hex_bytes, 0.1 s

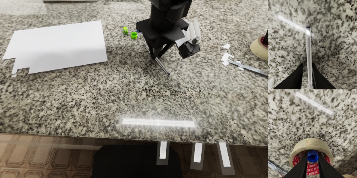R 403 227 302, 0 100 0, 92 0 40, 20. L 66 246 258, 2 100 0, -89 2 -45, 17. Base. Camera 258, 0 87 50, 100 -1 0

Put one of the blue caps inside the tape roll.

7F08008268107F5806A628047F77FB8098057F8FFF800800800
